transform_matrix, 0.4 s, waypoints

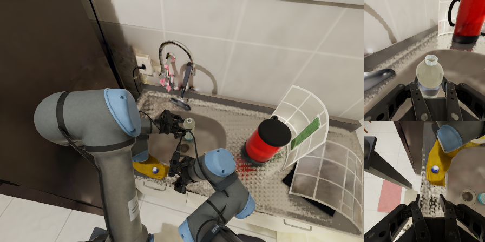R 326 73 74, -2 45 -89, 100 4 0, 48. L 621 87 20, 48 -78 -40, -87 -49 -7, 50. Camera 152 3 792, 53 13 -84, 24 -97 0
right matrix: -0.032 0.999 -0.018 0.326 0.890 0.037 0.454 0.073 0.454 -0.001 -0.891 0.074; gripper: 0.048
left matrix: 0.138 -0.868 0.478 0.621 -0.379 -0.492 -0.784 0.087 0.915 -0.073 -0.396 0.020; gripper: 0.050

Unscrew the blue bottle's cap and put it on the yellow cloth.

right matrix: -0.034 0.999 -0.020 0.326 0.891 0.039 0.453 0.073 0.454 -0.002 -0.891 0.074; gripper: 0.049
left matrix: 0.133 -0.868 0.478 0.621 -0.379 -0.490 -0.785 0.087 0.916 -0.076 -0.394 0.017; gripper: 0.011
